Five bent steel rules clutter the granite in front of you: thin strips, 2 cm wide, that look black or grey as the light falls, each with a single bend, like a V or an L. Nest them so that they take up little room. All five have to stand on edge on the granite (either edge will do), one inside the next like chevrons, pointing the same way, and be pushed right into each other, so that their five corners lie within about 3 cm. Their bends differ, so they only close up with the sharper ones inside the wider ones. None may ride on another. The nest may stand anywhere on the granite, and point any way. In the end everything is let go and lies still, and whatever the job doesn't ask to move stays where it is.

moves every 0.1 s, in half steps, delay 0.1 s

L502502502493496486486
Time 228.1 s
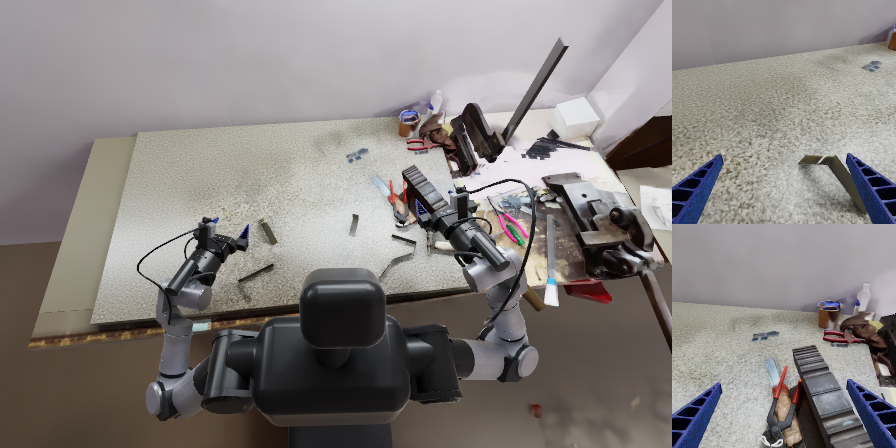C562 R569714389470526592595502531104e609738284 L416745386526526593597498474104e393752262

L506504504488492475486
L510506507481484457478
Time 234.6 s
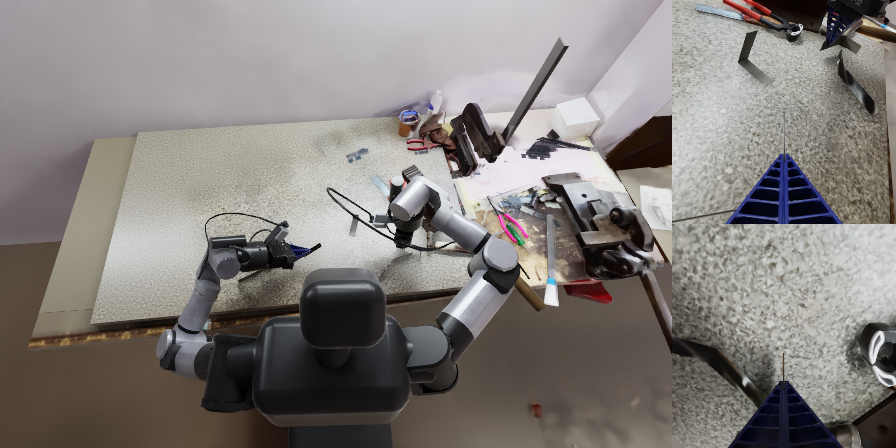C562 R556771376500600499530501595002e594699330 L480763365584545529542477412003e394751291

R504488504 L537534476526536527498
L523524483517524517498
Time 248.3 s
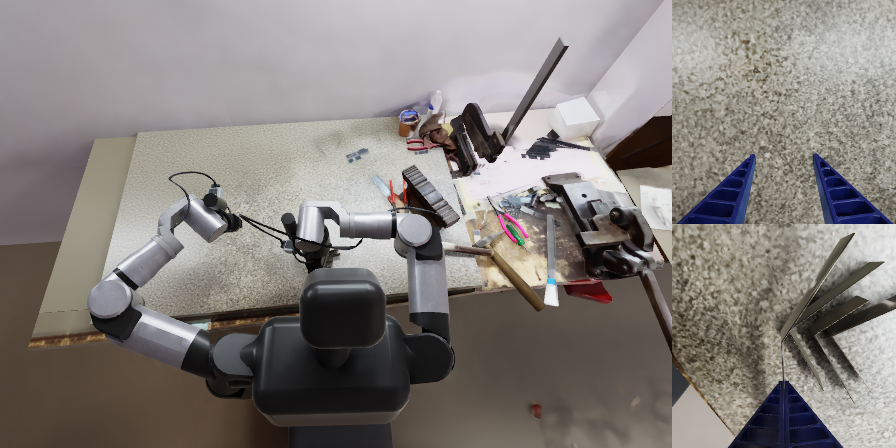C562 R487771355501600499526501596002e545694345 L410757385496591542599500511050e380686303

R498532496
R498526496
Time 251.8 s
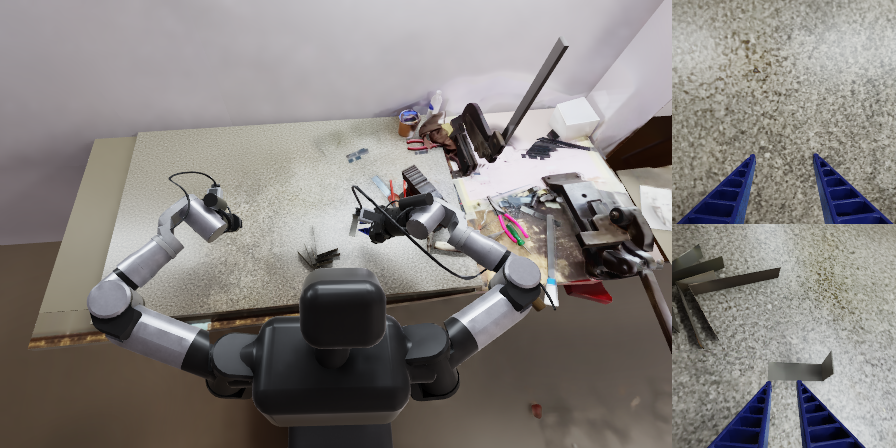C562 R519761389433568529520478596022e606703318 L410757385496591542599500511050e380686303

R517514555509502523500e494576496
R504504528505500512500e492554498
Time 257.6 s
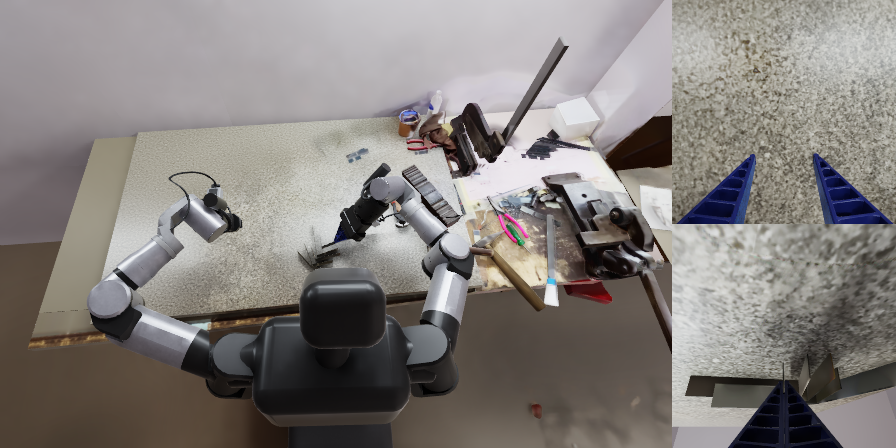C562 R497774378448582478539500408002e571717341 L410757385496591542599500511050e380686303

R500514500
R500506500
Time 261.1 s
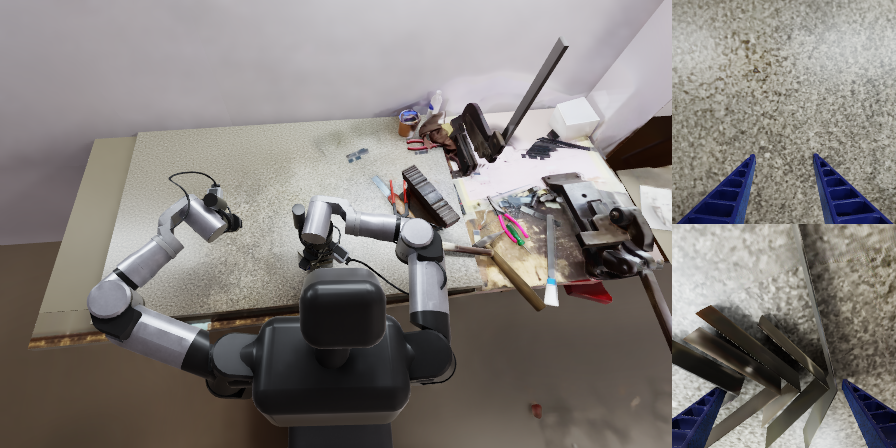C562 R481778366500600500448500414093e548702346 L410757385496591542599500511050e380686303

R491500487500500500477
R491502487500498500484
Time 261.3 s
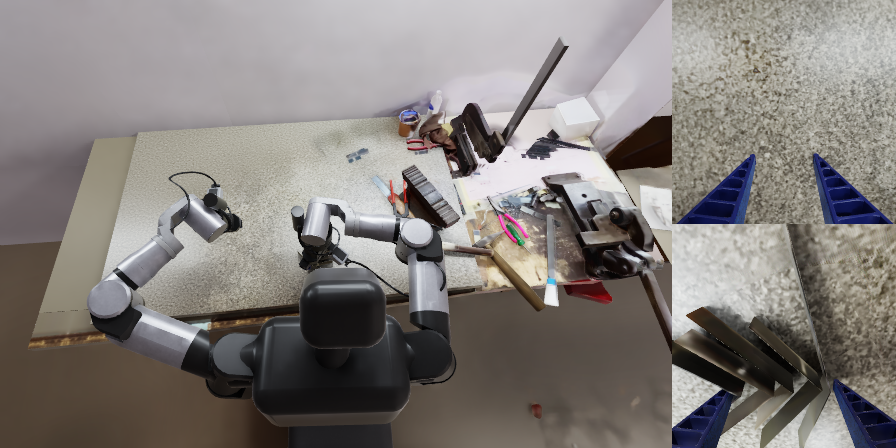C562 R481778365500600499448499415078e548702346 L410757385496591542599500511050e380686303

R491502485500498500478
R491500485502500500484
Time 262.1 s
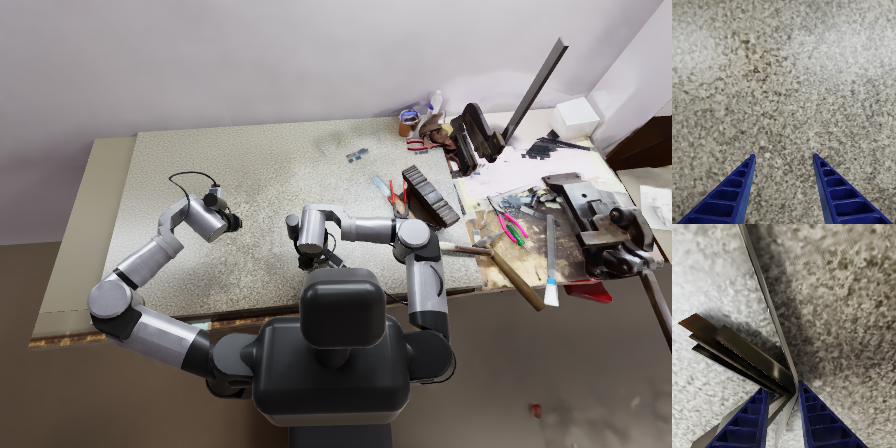C562 R478778360500600500448500415025e546702346 L410757385496591542599500511050e380686303

R498500496500500500491
R498502498500500500491
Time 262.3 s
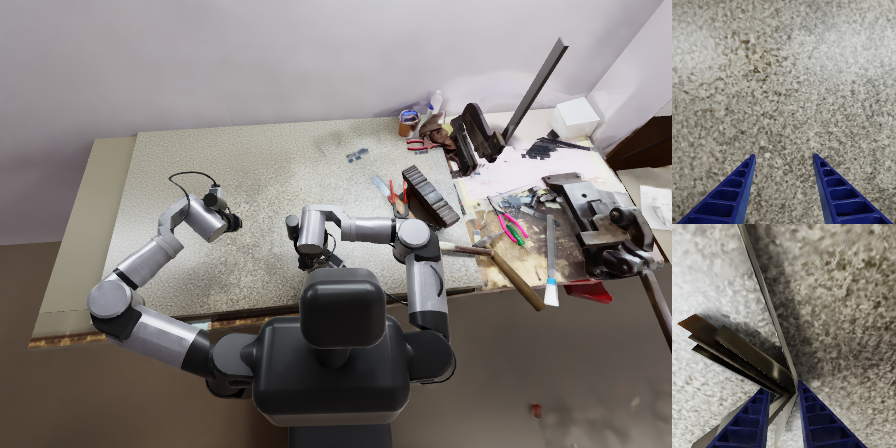C562 R478778359500600500448500415024e546702346 L410757385496591542599500511050e380686303

hold
hold
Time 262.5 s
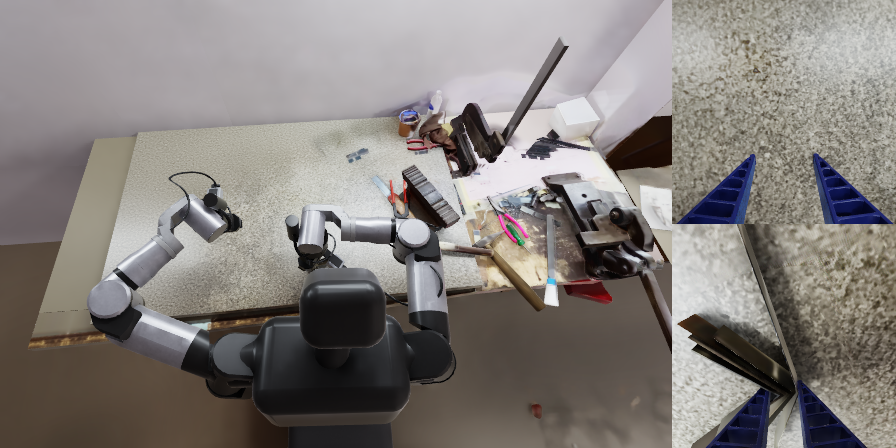C562 R478778359500600500448500415024e546702346 L410757385496591542599500511050e380686303

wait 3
R500500498500498500514
R500500498500498500514
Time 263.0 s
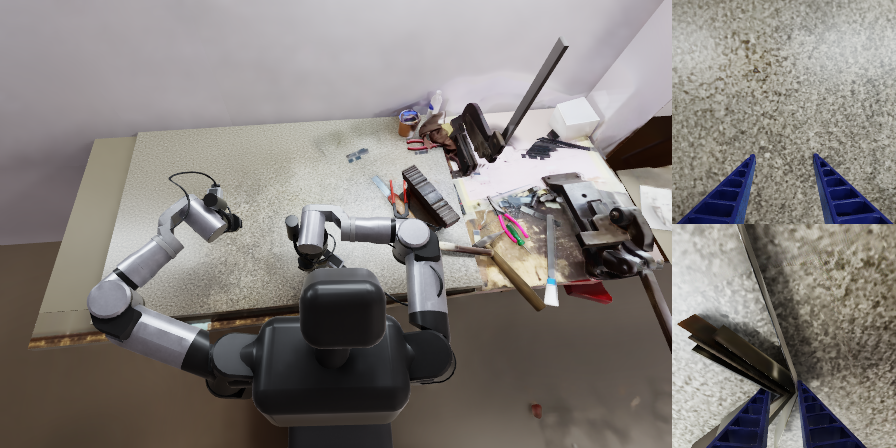C562 R478778359500600500448500414025e546702346 L410757385496591542599500511050e380686303

R500500498500500500510
R500500500
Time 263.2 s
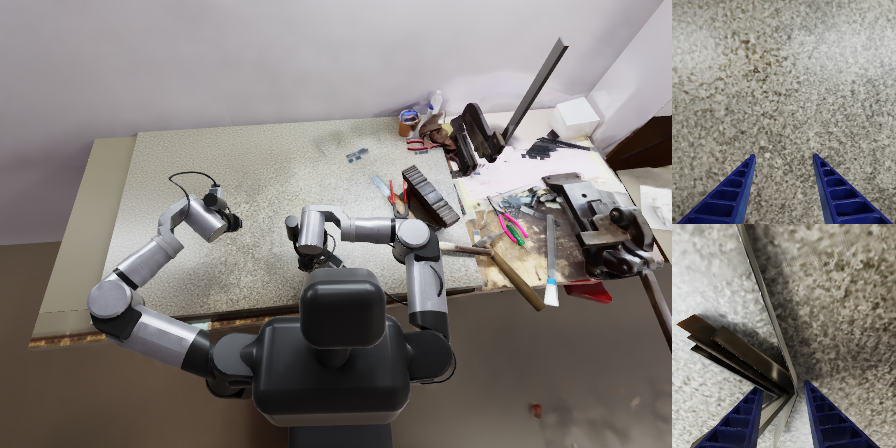C562 R478778359500600500449500414036e546702346 L410757385496591542599500511050e380686303

hold
hold
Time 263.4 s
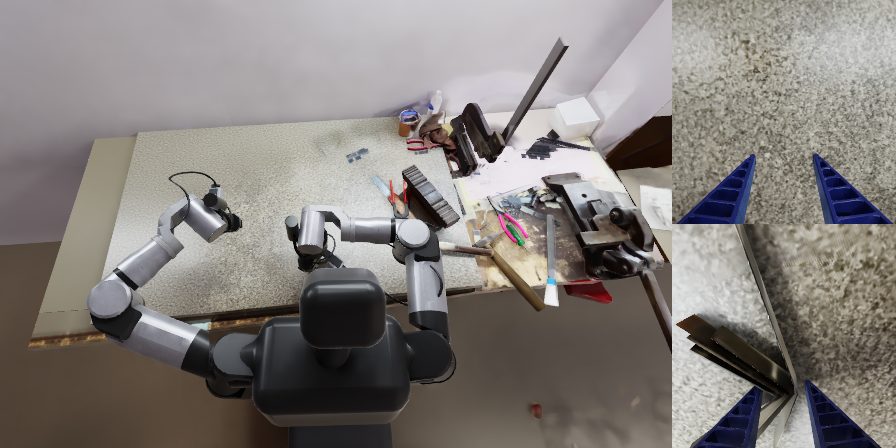C562 R478778359500600500449500414037e546702346 L410757385496591542599500511050e380686303

hold
R500470500
R500440500
R498408504502500502523
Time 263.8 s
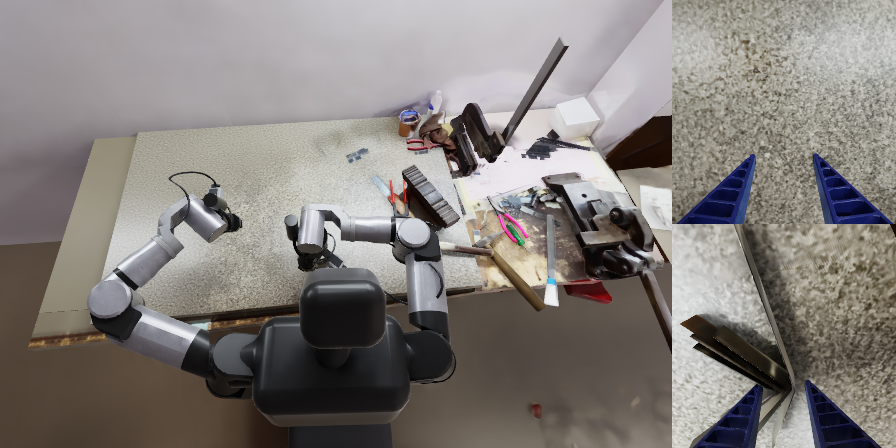C562 R478774359500600499449500414037e546700346 L410757385496591542599500511050e380686303

R498394504500500500523
R498432506500500500512
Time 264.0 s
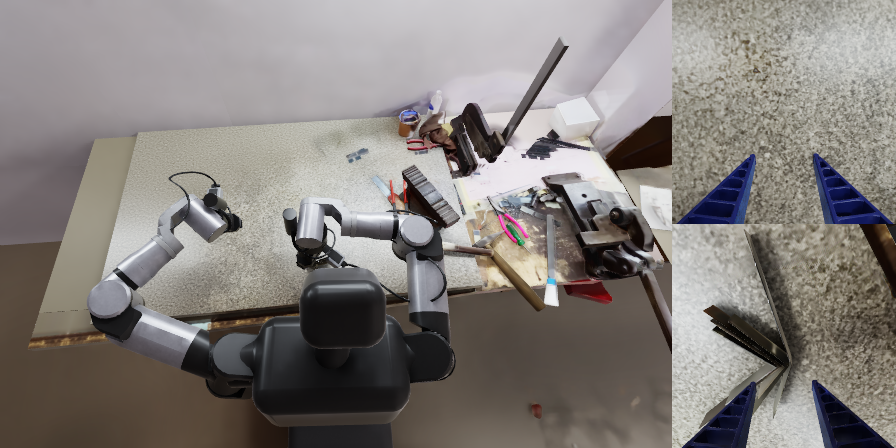C562 R478765358500600499449500414053e546696345 L410757385496591542599500511050e380686303

R498478506
hold
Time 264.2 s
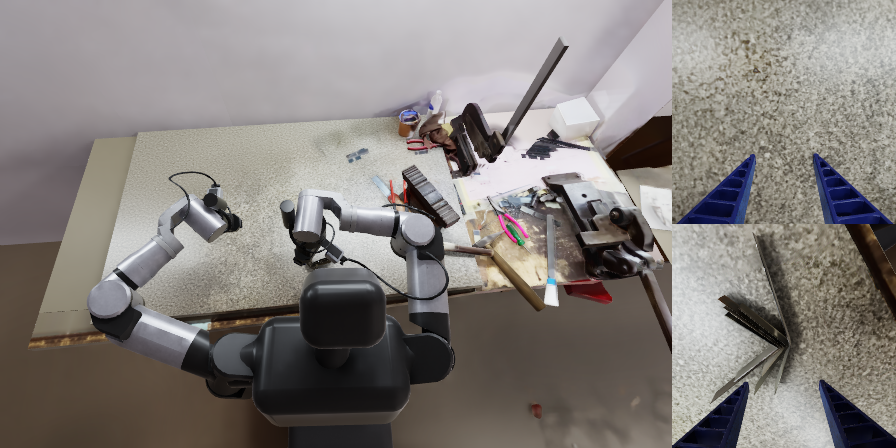C562 R477759359500600500449500414059e545693345 L410757385496591542599500511050e380686303

hold
hold
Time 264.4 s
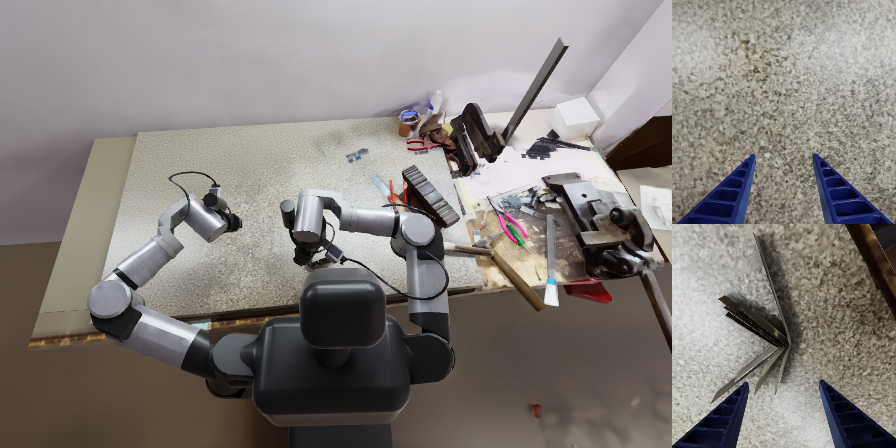C562 R477759359500600500449500414059e545693345 L410757385496591542599500511050e380686303

hold
hold
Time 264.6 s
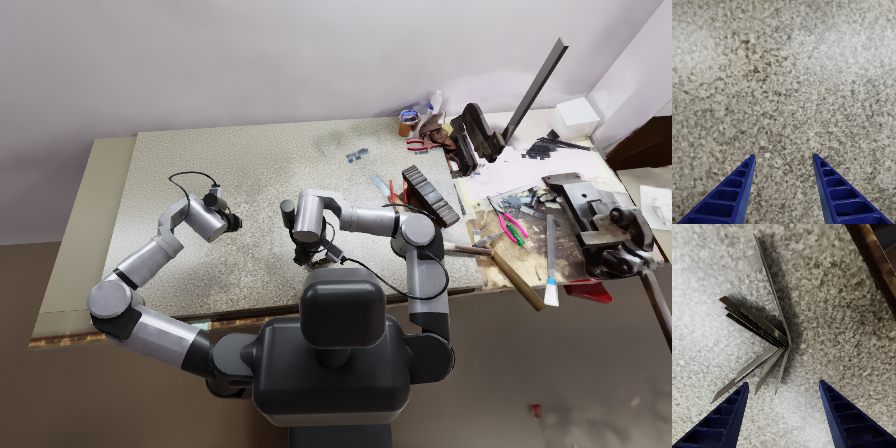C562 R478759359500600500449500414059e545693345 L410757385496591542599500511050e380686303

hold
hold
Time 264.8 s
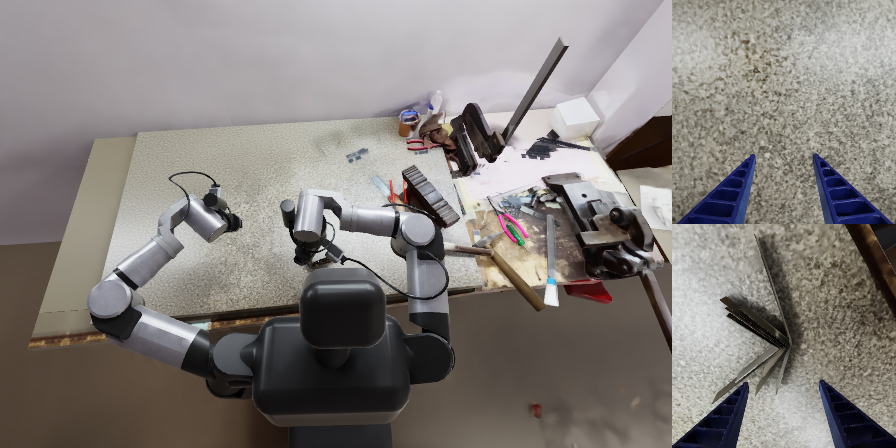C562 R478759359500600499449500414059e545693345 L410757385496591542599500511050e380686303

hold
hold
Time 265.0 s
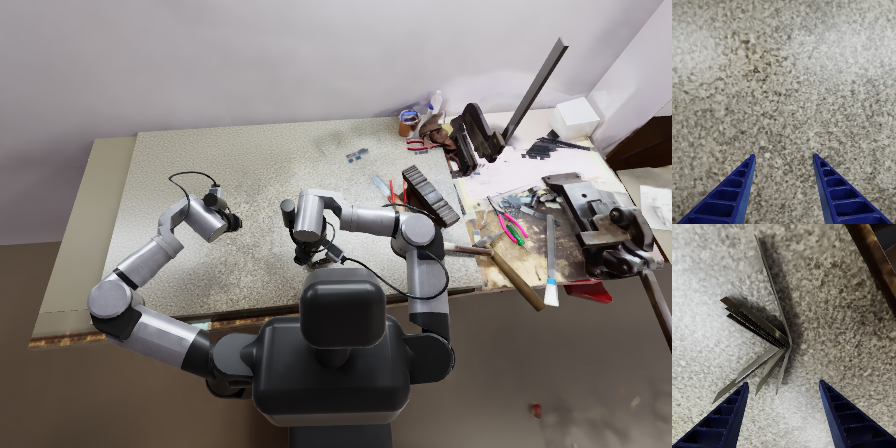C562 R478759359500600499449500414059e545693345 L410757385496591542599500511050e380686303

hold
hold
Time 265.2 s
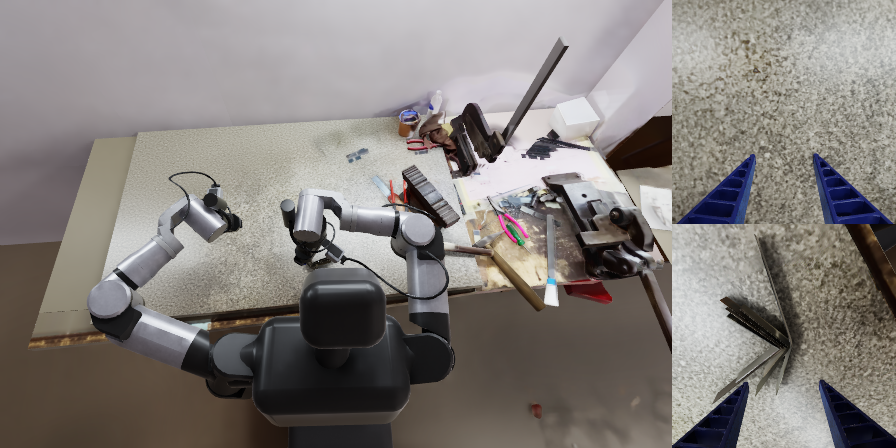C562 R478759359500600499449500414059e545693345 L410757385496591542599500511050e380686303

hold
hold
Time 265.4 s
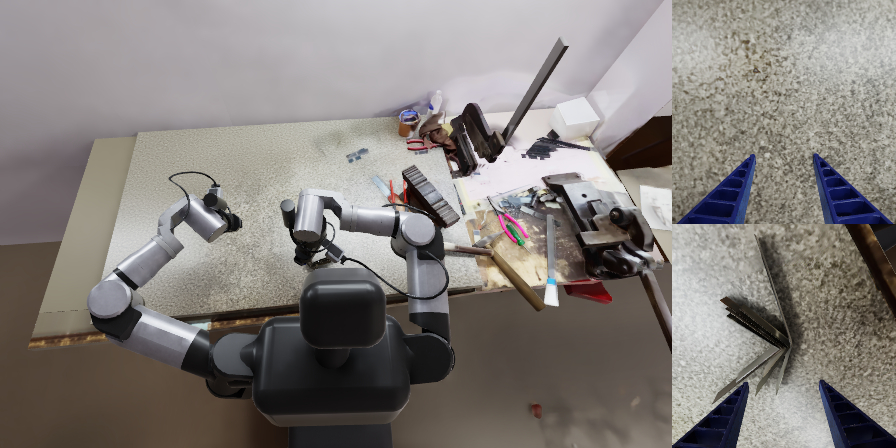C562 R478759359500600499449500414059e545693345 L410757385496591542599500511050e380686303

done
